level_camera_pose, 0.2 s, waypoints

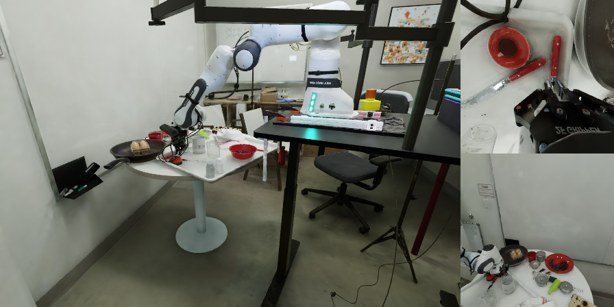R -309 451 1226, -21 97 11, -73 -24 65, 16. Camera 473, 0 35 94, 100 1 0
R423613556479597511427476565016

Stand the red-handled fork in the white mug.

R423613556479597511427476565000
